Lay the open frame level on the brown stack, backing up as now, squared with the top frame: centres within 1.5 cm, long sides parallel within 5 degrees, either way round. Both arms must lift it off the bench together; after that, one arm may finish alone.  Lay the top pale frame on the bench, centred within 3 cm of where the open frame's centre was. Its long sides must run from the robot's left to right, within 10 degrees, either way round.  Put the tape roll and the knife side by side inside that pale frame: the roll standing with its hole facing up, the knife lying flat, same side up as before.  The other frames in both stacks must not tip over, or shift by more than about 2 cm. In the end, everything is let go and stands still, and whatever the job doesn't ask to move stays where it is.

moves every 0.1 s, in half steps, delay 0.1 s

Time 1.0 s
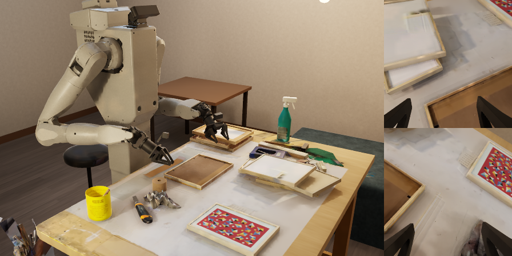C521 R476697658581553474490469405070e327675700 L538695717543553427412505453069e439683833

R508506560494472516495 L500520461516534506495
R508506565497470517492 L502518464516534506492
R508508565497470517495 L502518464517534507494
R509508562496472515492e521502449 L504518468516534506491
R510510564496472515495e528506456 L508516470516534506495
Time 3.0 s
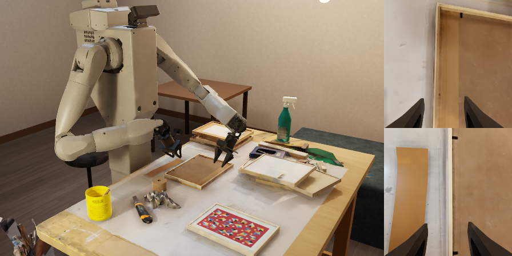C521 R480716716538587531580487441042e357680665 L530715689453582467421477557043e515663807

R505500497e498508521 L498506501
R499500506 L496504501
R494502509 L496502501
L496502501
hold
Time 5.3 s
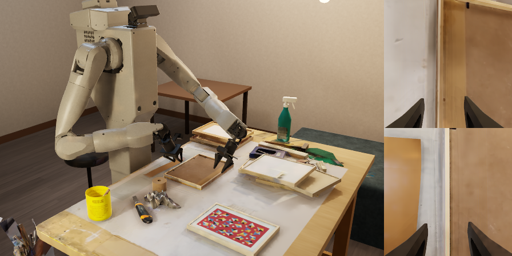C521 R481722716538587530580485441042e354684679 L530723689451582469422475557043e513665804

R503512498e497506534 L502514496
R501512497e496508539 L501514497
R499512506 L499514498
R498514511 L499514498
R502514499 L501514497
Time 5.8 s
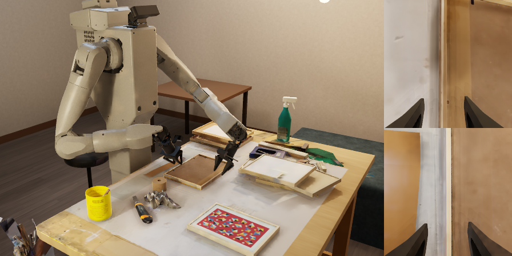C521 R481725715538587530580485441042e353685684 L531725688451582469422475557043e512665803

R502512499e499504527 L501514497
R503512501e498506533 L499514498
R501512504 L500514500
R500512507 L500516500
R502512499 L499516498
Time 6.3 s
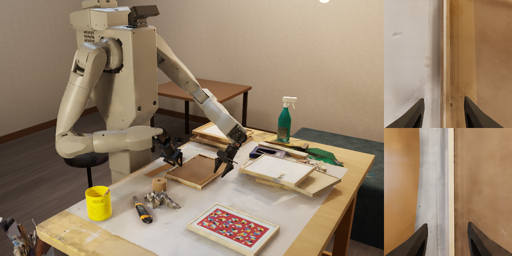C521 R481728715538587530579486441042e352685689 L531729688451582469422475557043e512666802

R502512499 L499514498
R502512499e500504522 L499514498
R500500500 L500500500
R500500500
hold
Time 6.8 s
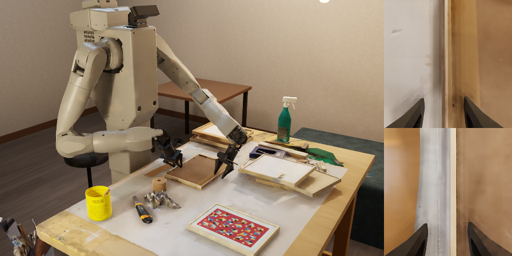C521 R481729715538587531580485441042e352685691 L531730688451581469422475558042e511666802

L501504502
L501504502
R502504496 L501504502
R501510497
R500510500500498500460 L500504500500500500460
R499508498500498500460 L500502500500500500460
R492510503501500504473 L504502499499498498473
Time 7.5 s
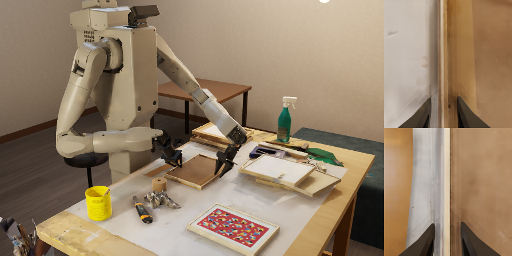C521 R482729715540586530579483442019e352685691 L530729688451581469423475559019e511666802

R494510502499500503490 L502504503500500500491
R494510502499500503492 L502506506503500501492
R494512502499500503492 L501506504503500501492
R495510503499500503493 L501506504
R494508502 L501502504
R494506502 L501500504
R494496502 L502492506
R494488502e498502511 L501484504
R495468503e500502510 L499464503
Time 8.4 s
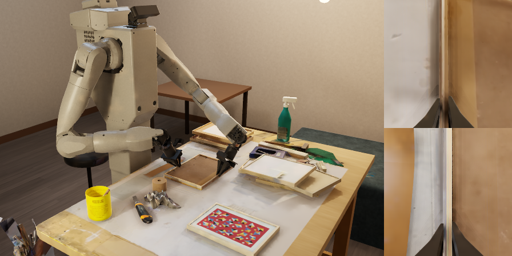C521 R482729715539587530579484441009e352686691 L530729688451581468422476558009e512666802

R496450505 L504444502
R503434501 L506426505
R506426498 L514416500
R508428494e512504504 L517418496
R508436494e512506514 L515424497
